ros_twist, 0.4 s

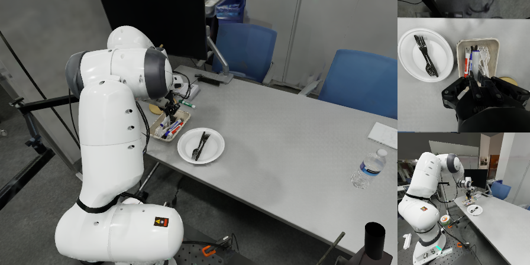R 578 338 111, 1 1 -100, 0 100 1, 18. Camera -69 -267 866, 58 40 -71, 50 -86 -8

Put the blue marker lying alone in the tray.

twist: {linear: {x: 0.003, y: 0.048, z: -0.074}, angular: {x: 0.00, y: 0.00, z: 0.00}}
gripper: {position: 0.000}
